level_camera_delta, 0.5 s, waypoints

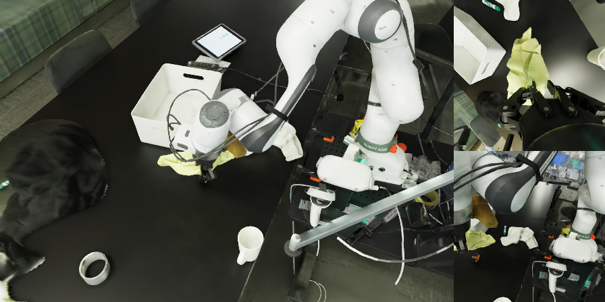R -82 871 698, -15 95 28, 43 32 -84, 37. Camera 1126, 0 75 67, 100 0 0

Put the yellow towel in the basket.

R479420641503495500463
